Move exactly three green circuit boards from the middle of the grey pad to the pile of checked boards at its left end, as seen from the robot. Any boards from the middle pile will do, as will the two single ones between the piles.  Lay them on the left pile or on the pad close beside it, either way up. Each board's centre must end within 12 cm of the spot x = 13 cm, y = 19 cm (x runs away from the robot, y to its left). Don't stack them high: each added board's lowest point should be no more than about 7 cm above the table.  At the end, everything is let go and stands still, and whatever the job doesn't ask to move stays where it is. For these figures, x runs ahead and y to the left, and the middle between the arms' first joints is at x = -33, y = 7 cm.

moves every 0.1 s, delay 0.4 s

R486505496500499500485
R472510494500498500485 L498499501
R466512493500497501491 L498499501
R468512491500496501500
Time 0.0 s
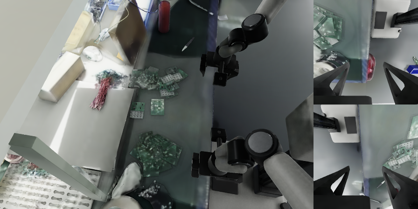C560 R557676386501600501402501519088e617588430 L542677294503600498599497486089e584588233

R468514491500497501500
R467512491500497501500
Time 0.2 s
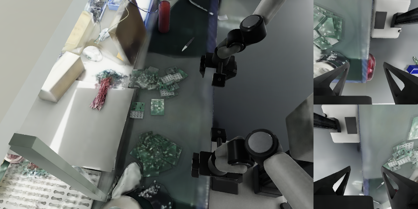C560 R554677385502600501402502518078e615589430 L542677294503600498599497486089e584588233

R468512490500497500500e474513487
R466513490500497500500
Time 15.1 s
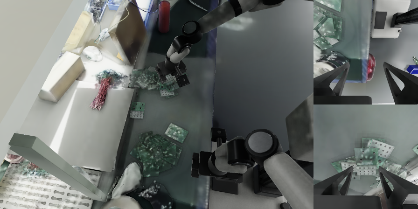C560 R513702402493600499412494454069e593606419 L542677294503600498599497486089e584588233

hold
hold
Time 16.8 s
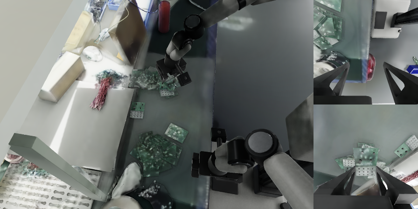C560 R513690393493600500415494447053e593599420 L542677294503600498599497486089e584588233

R502499470500491499490
R503500469501491499490
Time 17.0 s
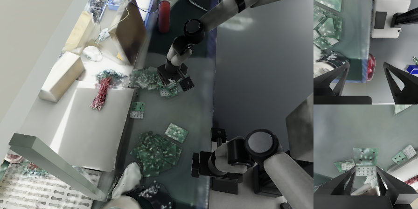C560 R514691388494600500418495443053e592600418 L542677294503600498599497486089e584588233

R503501461501489499490
R503500469500492499490
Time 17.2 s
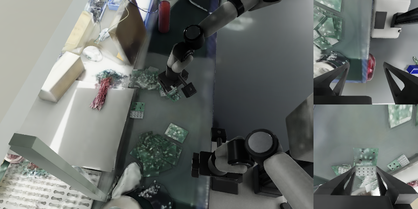C560 R514692380496600499422496437053e590601417 L542677294503600498599497486089e584588233

R502499470500492499490
R503500469500490499490
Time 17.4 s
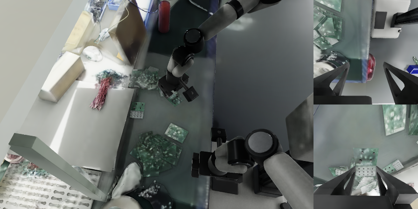C560 R515691375496600499426497433053e588602415 L542677294503600498599497486089e584588233

R504501461500488498490
R503501472501492499490
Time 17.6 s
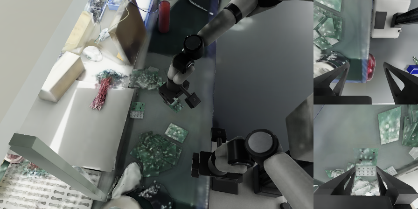C560 R515692368497600499430497428053e586603413 L542677294503600498599497486089e584588233

R503504475501492499490
R503507473501490498490
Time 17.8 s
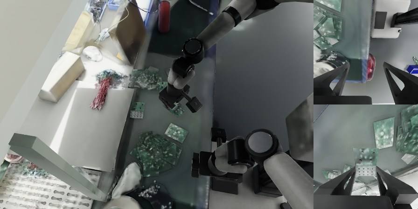C560 R516692362498600499434498425053e584604411 L542677294503600498599497486089e584588233

R502505473500490498490
R503512482500495499490
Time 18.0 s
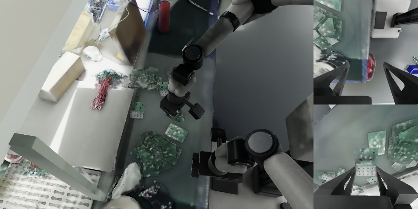C560 R516691354498600499440498420053e582605408 L542677294503600498599497486089e584588233

R501519495
R502521500
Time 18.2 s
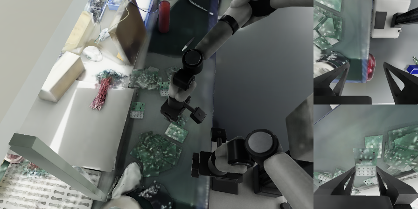C560 R516692350499600500445499417053e580606406 L542677294503600498599497486089e584588233

R502518498
R501512495
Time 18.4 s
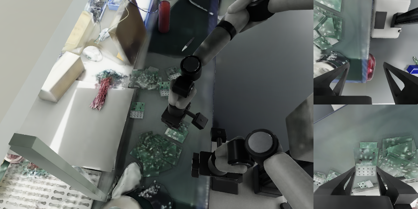C560 R517693344500600499450499413053e578608402 L542677294503600498599497486089e584588233

R500510497
R501509498
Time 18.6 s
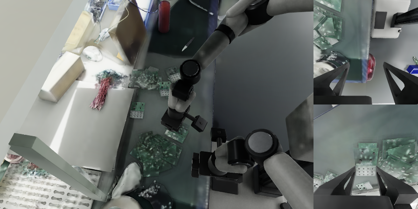C560 R517697344500600500451500413053e577610401 L542677294503600498599497486089e584588233

R501509499
R501508499
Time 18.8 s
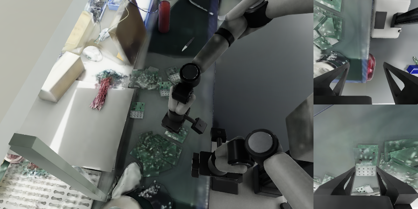C560 R517699343500600500451501413053e577611400 L542677294503600498599497486089e584588233

R500508499
R500508500
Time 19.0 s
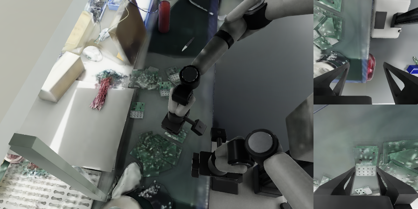C560 R517701343500600500451500413053e577612399 L542677294503600498599497486089e584588233

R501506499
R501504500
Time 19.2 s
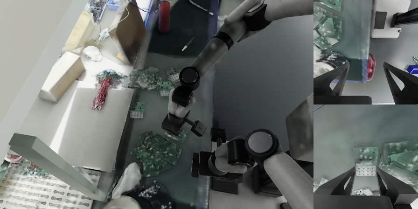C560 R517702342500600500451500413053e577613399 L542677294503600498599497486089e584588233

R501503500
R501502501
